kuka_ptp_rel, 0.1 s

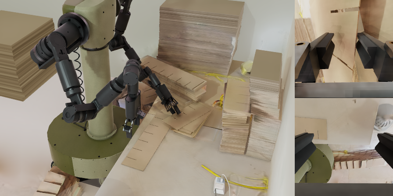R joints -51 60 86 -104 42 140 17, 394 -412 374, -3 2 -100, 1 -100 -2, 78. L joints -71 -91 113 -70 62 -3 38, 432 214 43, 71 -40 -57, -51 27 -82, 33. Camera 873 -1534 1388, -28 78 -56, 94 34 0

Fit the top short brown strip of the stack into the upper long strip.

L: PTP_REL {A1 0.14, A2 3.40, A3 4.40, A4 -3.68, A5 -1.22, A6 3.89, A7 -2.42}
L: GRIP(0.0)
